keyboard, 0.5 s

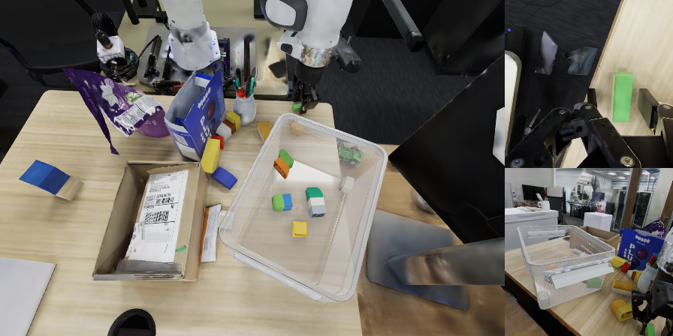R 148 538 491, 0 100 1, 26 1 -96, 45. Camera 554, 1 89 46, 100 -1 0

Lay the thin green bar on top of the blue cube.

> d1 s1 x1
